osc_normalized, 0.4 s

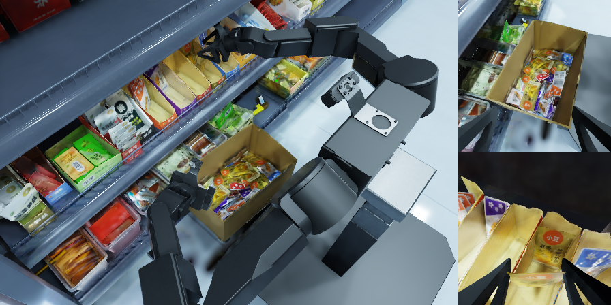R 614 -87 673, 82 41 -39, 47 -88 5, 57. L 316 239 543, 21 -74 -64, -97 -26 -2, 83. Camera -86 559 1455, 38 -42 -83, -74 -67 0

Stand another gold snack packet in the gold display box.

[0.164, -0.010, -0.014, 0.000, 0.148, -0.119, -0.06, 0.000, 0.000, 0.000, 0.000, 0.000, 0.000, -0.68]
